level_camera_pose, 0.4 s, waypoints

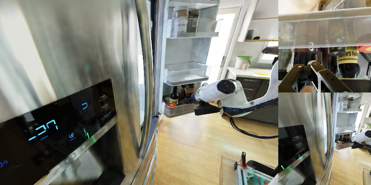R 335 426 697, -11 67 74, -99 1 -17, 65. Camera 607, -1 43 90, 100 3 0
R584606424489567574401501483065

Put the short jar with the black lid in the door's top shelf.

R582607432487566574402501482065
